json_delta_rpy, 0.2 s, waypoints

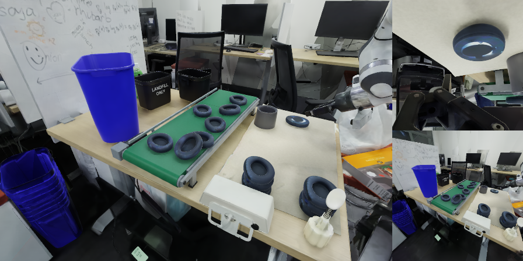R 571 -359 84, 78 8 -62, -10 99 0, 89. Camera 180 481 465, 72 -45 -53, -53 -85 0

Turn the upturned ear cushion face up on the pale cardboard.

{"arm": {"position": {"x": 3.0, "y": -6.9, "z": -26.0}, "rotation": {"roll": -0.4, "pitch": 0.3, "yaw": 5.1}}}
